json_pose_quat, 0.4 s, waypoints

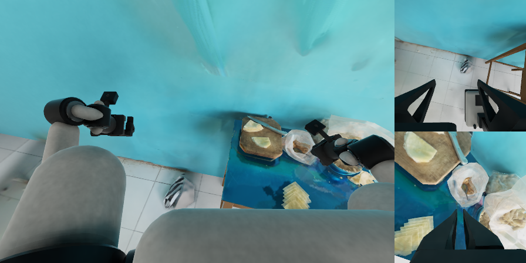R 434 -385 130, 54 -8 -84, 40 -85 34, 12. L 481 345 197, 58 1 -81, 1 -100 0, 89. Base. Camera 63 61 619, 70 0 -72, 1 -100 0
{"right": {"position": [0.434, -0.385, 0.130], "rotation": [0.114, 0.926, 0.247, 0.261], "gripper": 0.012}, "left": {"position": [0.481, 0.345, 0.197], "rotation": [0.002, -0.953, -0.003, -0.304], "gripper": 0.089}, "base": [0.000, 0.000, 0.000]}

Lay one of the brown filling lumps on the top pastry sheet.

{"right": {"position": [0.438, -0.380, 0.130], "rotation": [0.111, 0.919, 0.268, 0.265], "gripper": 0.013}, "left": {"position": [0.481, 0.345, 0.198], "rotation": [0.002, -0.952, -0.003, -0.307]}, "base": [0.001, 0.001, 0.000]}
